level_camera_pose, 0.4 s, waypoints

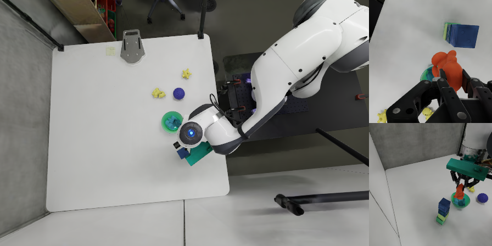R 9 806 42, -3 100 0, -83 -2 -56, 28. Camera 1131, 0 99 15, 100 0 0
R502702260497600500417498444028

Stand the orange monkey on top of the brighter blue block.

R499704245501600500414501449000
